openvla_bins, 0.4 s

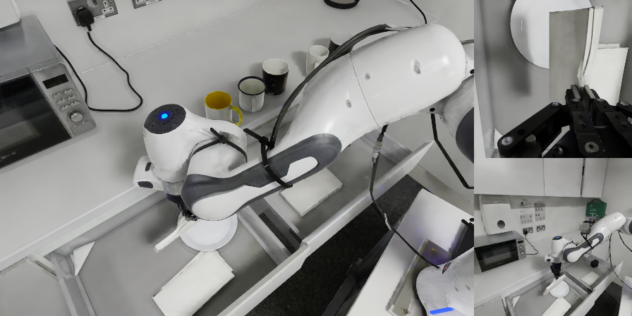R -124 142 762, -1 61 79, 66 60 -45, 9. Camera 710, 0 -61 -80

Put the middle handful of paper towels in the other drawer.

189 69 175 128 131 131 1
